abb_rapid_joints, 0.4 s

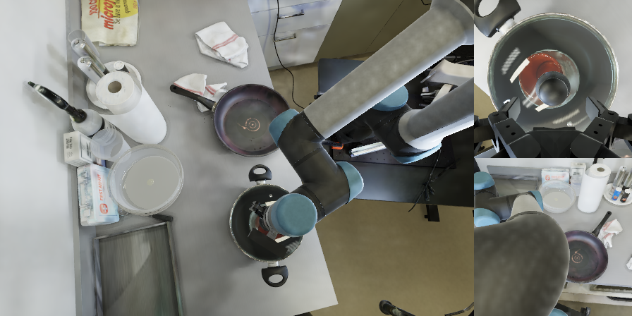R joints -163 -83 118 -125 -90 -28, 412 268 187, 0 0 -100, 71 -71 0, 85. Camera 523 262 919, -7 -27 -96, -97 24 1
MoveAbsJ [-162.8,-82.5,118.2,-125.5,-89.9,-27.8], vmax, fine, tool0;
g_MoveTo 84.6;

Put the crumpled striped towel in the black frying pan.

MoveAbsJ [-162.9,-83.3,117.4,-124.1,-89.9,-27.8], vmax, fine, tool0;
